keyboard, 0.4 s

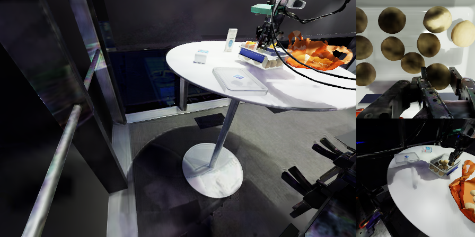R 436 170 790, -1 100 3, -36 -3 93, 34. Camera 226, 3 64 77, 100 -4 0

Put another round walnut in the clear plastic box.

> a1 f1 z23
